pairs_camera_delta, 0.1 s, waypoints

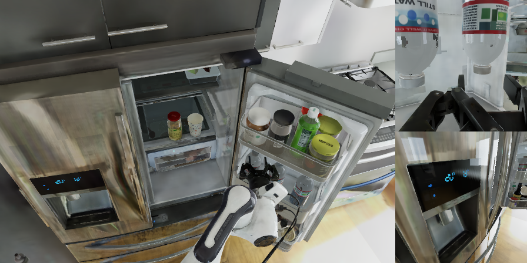R 228 108 1167, 8 -65 75, -100 -5 6, 56. Camera 1235, 0 -69 -73

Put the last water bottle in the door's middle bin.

position x=-15 y=+34 z=-35 rotation rx=+0.6 ry=+0.3 rz=-1.0 grip=-1
